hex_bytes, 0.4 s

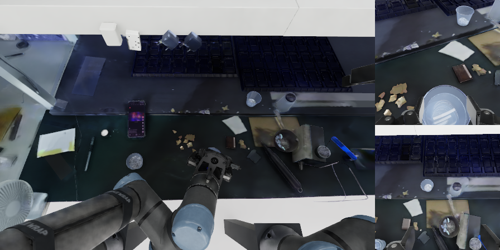R 375 292 238, -1 89 46, 100 1 2, 88. L 93 595 159, 27 70 66, 92 1 -38, 61. Camera 691, 1 91 42, 100 -1 0

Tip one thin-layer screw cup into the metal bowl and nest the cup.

8008008008008008000007E0800821800800800A86
